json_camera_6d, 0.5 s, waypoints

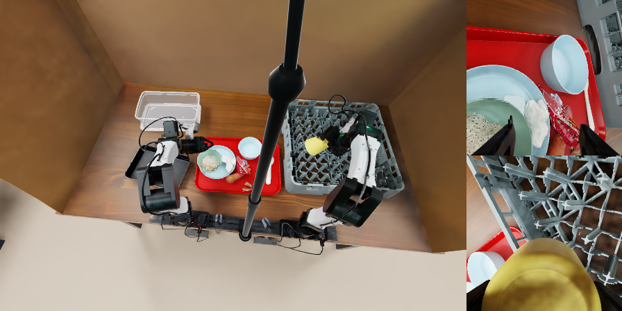R 380 -57 908, -25 -2 97, 69 70 19, 63. L -114 -47 973, 73 -8 68, 67 -11 -73, 44. Camera 992, 1 -47 -88
{"right": {"position": [0.380, -0.057, 0.908], "rotation": [0.681, -0.715, 0.160, 0.688, 0.699, 0.193], "gripper": 0.063}, "left": {"position": [-0.114, -0.047, 0.973], "rotation": [-0.131, -0.991, 0.028, 0.673, -0.109, -0.731], "gripper": 0.044}}

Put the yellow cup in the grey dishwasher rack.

{"right": {"position": [0.478, 0.003, 0.922], "rotation": [0.611, -0.791, -0.031, 0.749, 0.590, -0.303], "gripper": 0.045}, "left": {"position": [-0.188, 0.005, 0.987], "rotation": [0.214, -0.963, -0.163, 0.910, 0.257, -0.324], "gripper": 0.045}}
